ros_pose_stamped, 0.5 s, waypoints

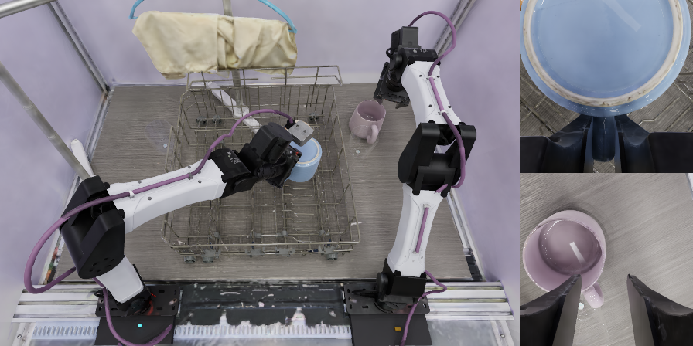R 532 -388 150, 47 -30 -83, -42 -90 9, 43. L 290 -65 165, 54 -54 -65, -71 -70 0, 15. Camera -111 -6 856, 50 1 -87, -1 -100 -1
right_pose: {position: {x: 0.5315, y: -0.3878, z: 0.1505}, orientation: {x: 0.937, y: -0.193, z: 0.273, w: 0.105}}
right_gripper: {position: 0.0426}
left_pose: {position: {x: 0.2904, y: -0.0654, z: 0.1651}, orientation: {x: 0.838, y: -0.350, z: 0.387, w: 0.160}}
left_gripper: {position: 0.0150}

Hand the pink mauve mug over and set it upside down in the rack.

right_pose: {position: {x: 0.5405, y: -0.3948, z: 0.0785}, orientation: {x: 0.941, y: -0.190, z: 0.259, w: 0.104}}
right_gripper: {position: 0.0362}
left_pose: {position: {x: 0.2901, y: -0.0610, z: 0.1030}, orientation: {x: 0.837, y: -0.356, z: 0.388, w: 0.148}}
left_gripper: {position: 0.0000}
